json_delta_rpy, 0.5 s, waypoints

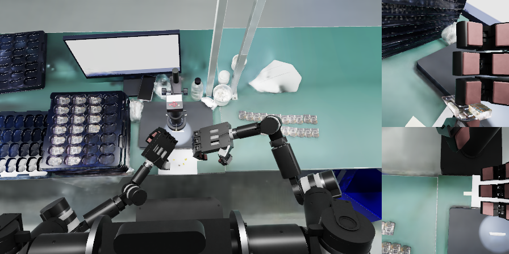R 368 -186 217, -78 30 -54, 62 45 -65, 71, tips -29 89 164, -14 164 188, -20 188 165, -18 207 137. L 488 77 52, 20 -57 -80, -98 -12 -16, 0, tips -14 -101 156, -23 -89 112, -30 -107 88, -29 -126 64. Camera 60 -48 1466, 34 -2 -94, -4 -100 1

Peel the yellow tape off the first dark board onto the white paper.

{"right": {"position": {"x": 0.0, "y": -0.1, "z": 0.0}, "rotation": {"roll": 0.1, "pitch": 0.1, "yaw": -0.1}, "thumb": {"thumb_x": 0.0, "thumb_y": -0.1, "thumb_z": 0.3}, "index": {"index_x": -0.4, "index_y": -0.3, "index_z": -0.3}, "middle": {"middle_x": 0.0, "middle_y": 0.1, "middle_z": 0.0}, "ring": {"ring_x": -0.4, "ring_y": -0.4, "ring_z": -0.3}}, "left": {"position": {"x": 10.6, "y": 1.2, "z": -3.8}, "rotation": {"roll": -4.2, "pitch": 1.8, "yaw": 3.1}, "thumb": {"thumb_x": 0.1, "thumb_y": 0.0, "thumb_z": 0.2}, "index": {"index_x": 0.3, "index_y": -0.2, "index_z": 0.1}, "middle": {"middle_x": 0.1, "middle_y": 0.0, "middle_z": 0.0}, "ring": {"ring_x": 0.3, "ring_y": -0.2, "ring_z": 0.1}}}
